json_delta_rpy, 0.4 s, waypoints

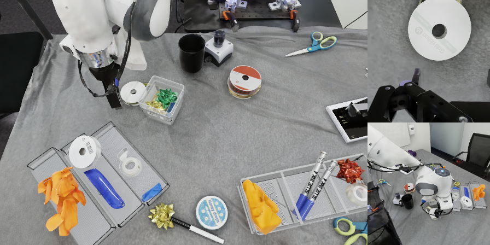R 513 -492 47, 2 -3 -100, 95 30 1, 88. Camera 908 -279 634, -46 -2 -89, 0 100 -2

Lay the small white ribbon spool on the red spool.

{"arm": {"position": {"x": -27.9, "y": 2.7, "z": -12.2}, "rotation": {"roll": 1.1, "pitch": 1.6, "yaw": -6.4}, "grip": 0.99}}
